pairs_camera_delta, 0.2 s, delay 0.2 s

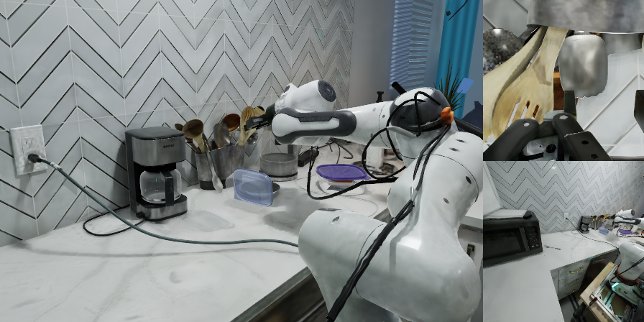R 37 -116 1355, -58 22 79, -78 16 -61, 46. Camera 483, 0 -96 -26

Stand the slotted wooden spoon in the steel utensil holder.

position x=+3 y=+4 z=-2 rotation rx=-1.5 ry=+1.1 rz=-1.0
